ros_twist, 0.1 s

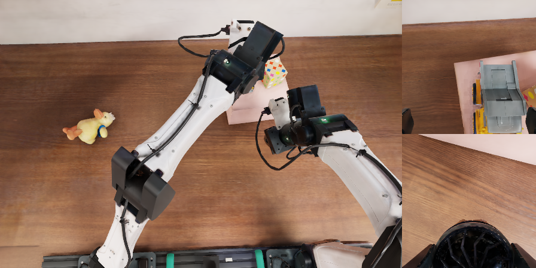R 322 -191 101, 32 13 -94, 35 -93 0, 51. L 486 -76 228, 72 -6 -69, -7 -100 1, 82. Camera 68 27 788, 37 -1 -93, -4 -100 0

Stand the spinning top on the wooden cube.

right_twist: {linear: {x: 0.065, y: 0.001, z: 0.058}, angular: {x: 0.02, y: -0.10, z: 0.00}}
right_gripper: {position: 0.009}
left_twist: {linear: {x: -0.003, y: 0.039, z: 0.009}, angular: {x: 0.00, y: 0.00, z: 0.00}}
left_gripper: {position: 0.082}
